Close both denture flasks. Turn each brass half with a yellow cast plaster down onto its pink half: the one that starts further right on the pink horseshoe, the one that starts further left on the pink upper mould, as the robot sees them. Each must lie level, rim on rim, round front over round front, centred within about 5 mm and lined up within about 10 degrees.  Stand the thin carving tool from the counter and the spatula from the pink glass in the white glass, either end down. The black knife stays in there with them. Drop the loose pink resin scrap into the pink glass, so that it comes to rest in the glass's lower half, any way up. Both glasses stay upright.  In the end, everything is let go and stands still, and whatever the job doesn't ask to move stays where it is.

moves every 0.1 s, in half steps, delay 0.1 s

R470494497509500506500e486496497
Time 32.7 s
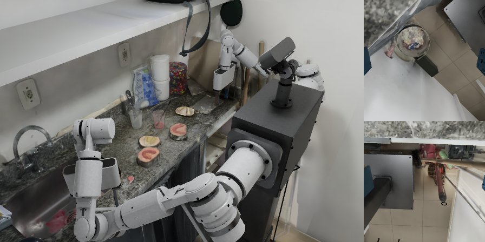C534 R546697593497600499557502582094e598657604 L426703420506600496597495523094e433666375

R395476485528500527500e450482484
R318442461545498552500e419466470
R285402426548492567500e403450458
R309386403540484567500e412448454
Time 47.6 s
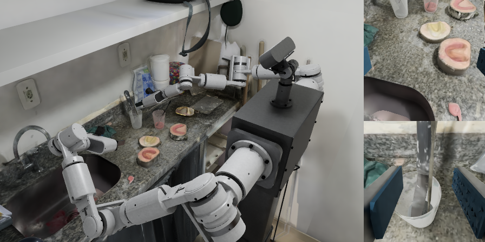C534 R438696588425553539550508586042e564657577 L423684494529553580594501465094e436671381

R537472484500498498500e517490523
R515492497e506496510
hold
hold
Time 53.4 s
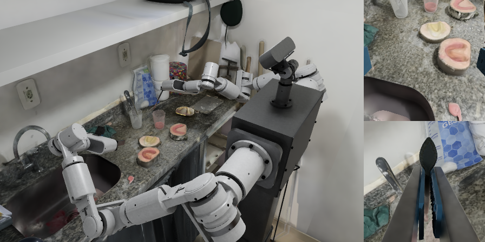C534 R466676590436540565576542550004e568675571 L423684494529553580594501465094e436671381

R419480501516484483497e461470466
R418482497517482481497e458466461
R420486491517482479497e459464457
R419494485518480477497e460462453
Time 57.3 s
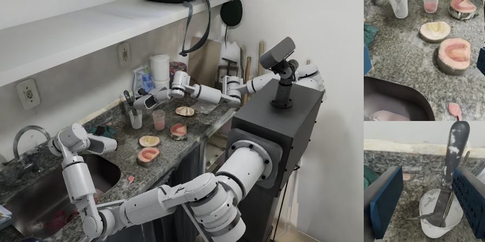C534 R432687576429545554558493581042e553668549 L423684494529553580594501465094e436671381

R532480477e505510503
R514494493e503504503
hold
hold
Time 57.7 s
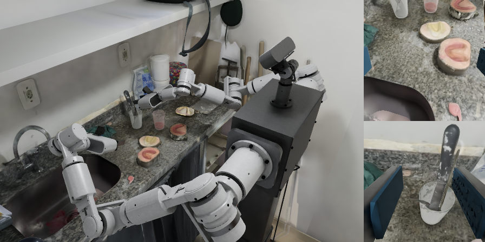C534 R438683572430545555558493581042e554670550 L423684494529553580594501465094e436671381

hold
hold
L500500500500500500460
L502500500500500500460
L500500500500500500460
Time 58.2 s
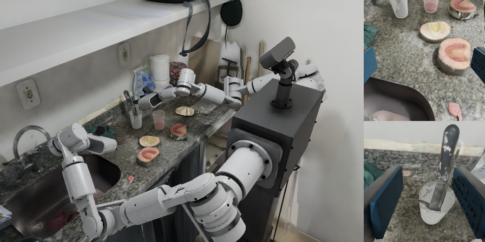C534 R438683572430545555558493581042e554670550 L423684494529553580594501465077e436671381

L500500500500500500472
L502500500500500500485
L500500500498500500494
hold
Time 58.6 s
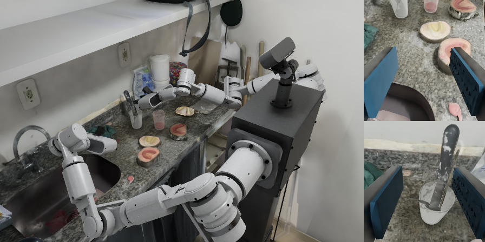C534 R438683573430545555558493581042e554670550 L423684494529553580594501465044e436671381

hold
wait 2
L504508499498500500500e500500502
L513526497490500500500e501504504
L524548493477498501500e504504511
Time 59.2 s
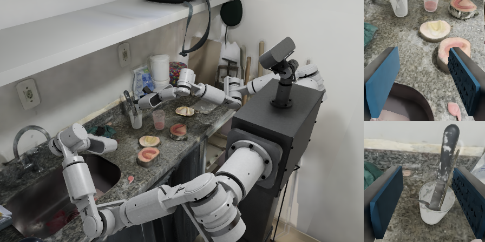C534 R438683572430545555558493581042e554670550 L423686494529555579594500465042e436671382

L533564491470494503500e505506514
L536570488466490504500e505510514
L535572484465488508500e506510516
L530566485469486511500e508512516
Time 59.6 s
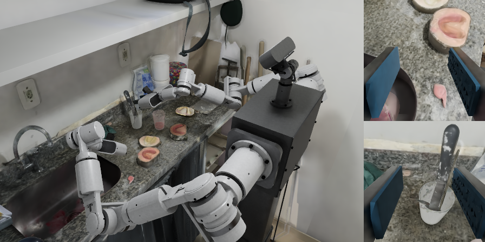C534 R438683573430545555558493581042e554670550 L430699492523572566596494472042e437672384

L526554486472484512500e508512516
L521542489479484511500e508510516
L516530492485484511500e507510512
L512520493490488508500e506506510
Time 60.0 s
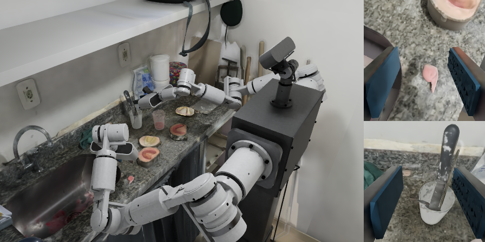C534 R438683573430545555558493581042e554670550 L435710489510584553599498486042e439674388

L507510496495494505500e503504505
L502502500e501500502
hold
hold
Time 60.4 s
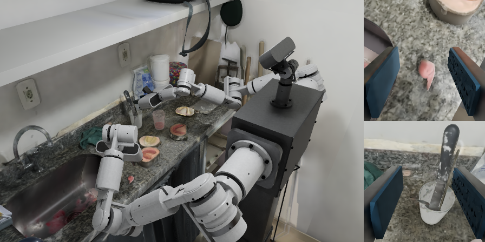C534 R438683573430545555558493581042e554670550 L437712488505586550599500490042e440676389

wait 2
L500542502e510522492
L500618502499498498500e530560478
L505632495e537566474
L505564495e518532486
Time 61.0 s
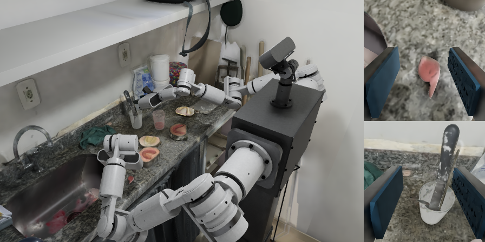C534 R438683573430545555558493581042e554670550 L437727488505587549600499490042e443682387

L505516497
L497508503
hold
hold
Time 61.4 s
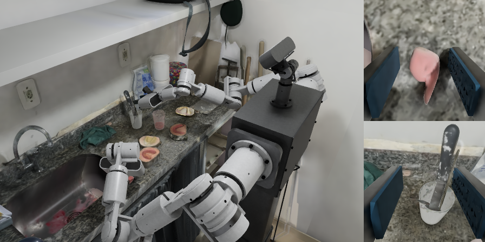C534 R438683573430545555558493581042e554670550 L438732488506587549600499490042e445685385

hold
L500500500500500500460
L500500500500500500460
L500500500500500500468
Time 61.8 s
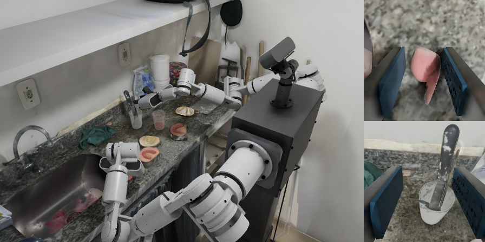C534 R438683573430545555558493581042e554670550 L437732488505587549600499491029e445685385

L500500500500500500475
L500500500500500500475
L500500500500500500475
L506492510498506500490e496490516
L523474534494522501490e490464551
L546448556489540502490e485430591
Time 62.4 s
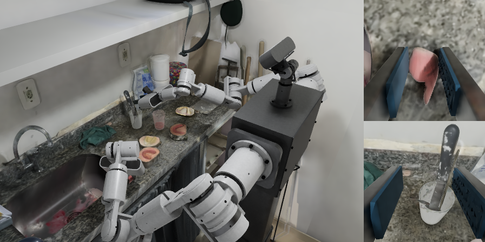C534 R438683573430545555558493581042e554670550 L439732489508588547599499486026e444682389

L560420566489552502490e488400610
L568406559489554502490e497388608
L564408544491546502490e505394590
L543436527495530503490e507428555
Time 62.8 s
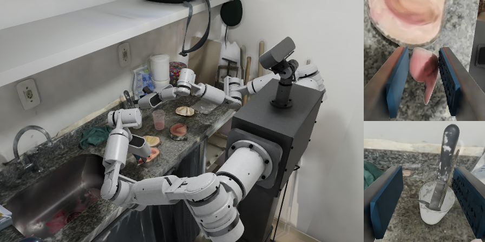C534 R438683573430545555558493581042e554670550 L451715502522591535587498451026e443665409

L516472512500512502490e505472522
L504496501
hold
hold
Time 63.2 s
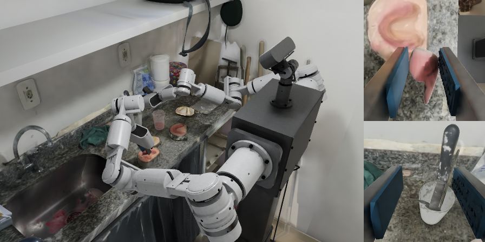C534 R438683573430545555558493581042e554670550 L455709504524592532582498443026e444656415

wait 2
L515506516500504498490e509500513
L552522549505516495490e530502540
L592536581510530492490e553504564
L612544592513534491490e568500576
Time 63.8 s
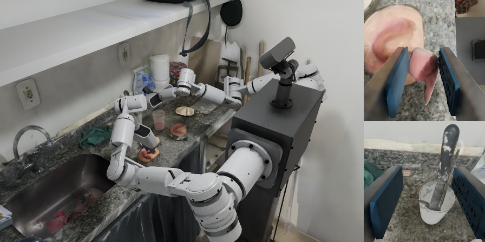C534 R438683573430545555558493581042e554671550 L462713511529591531576498436026e448657420

L605540578512528493490e565500565
L573524548509518496490e544500541
L530508520502508499490e519498517
L505500503
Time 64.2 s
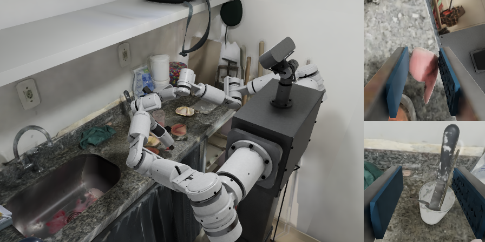C534 R438683573430545555558493581042e554671550 L481720525539587532563500423026e459657432

hold
hold
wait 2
L500524500e503514497
L500568500e511532498
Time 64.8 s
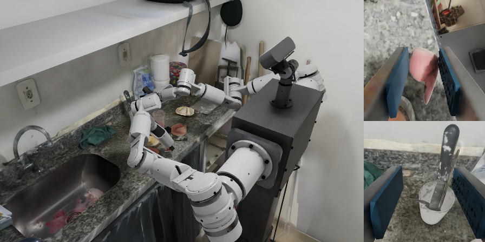C534 R438683573430545555558493581042e554671550 L480721525539587531563500422026e460657433

L502576499e513534497
L502538499e507518497
L502508500
hold
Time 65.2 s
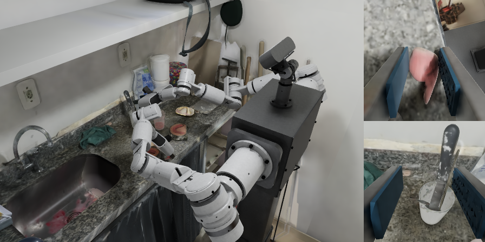C534 R438683573430545555558493581042e554671550 L481732524539587531563499422026e462662432

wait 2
L500500500500498498517
L500500500500500498517
L500500500500500500512
hold
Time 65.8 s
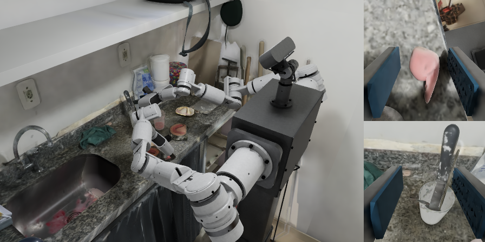C534 R438683573430545555558493581042e554671550 L481732524539587531563499423041e462662432

hold
hold
hold
L500458502e493482503
L500380502e481446504
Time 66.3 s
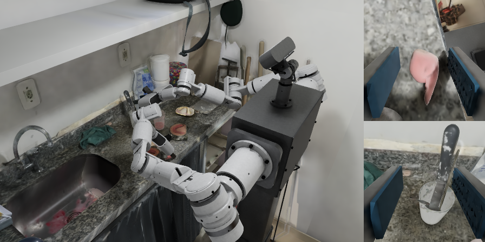C534 R438683573430545555558493581042e554671550 L481730525539587531563499423042e462661433

L500368500e481438504
L499436498e489468502
L498488500
hold
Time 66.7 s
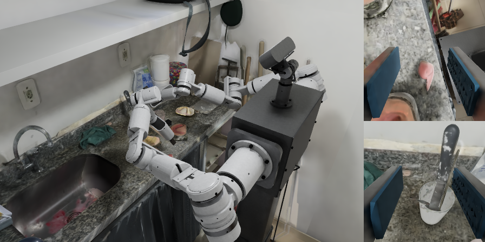C534 R438683573430545555558493581042e554671550 L481711525539586532563500423042e459652433

hold
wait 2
L492498498503496497500e492506490
L463488491508488485500e469524466
L423474478514478475500e446540432
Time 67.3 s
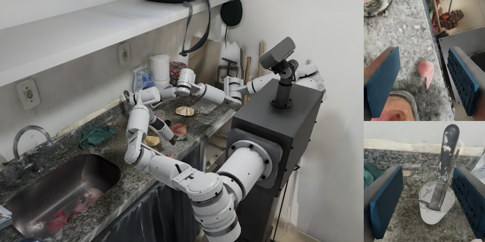C534 R438683573430545555558493581042e554671550 L479710525541585534565500424042e456654430

L384458462521466472500e431554399
L349444442527460472500e428560372
L328432418530458476500e436552355
L328424404528458486500e450540357
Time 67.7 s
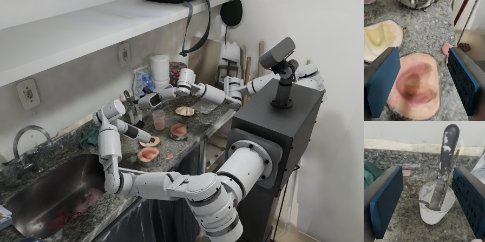C534 R438683573430545555558493581042e554671550 L453699515545567559582496442042e444664409

L350428397524464493500e465530368
L386440409519472498500e480518394
L430464440510482500500e489508434
L475486476504494501500e498504475
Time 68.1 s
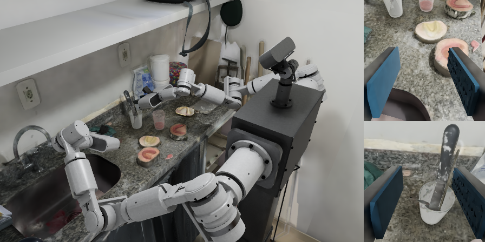C534 R438683573430545555558493581042e554671550 L424685495531554578593500463042e436670384

L497498495
hold
hold
hold
L500500500500500500540
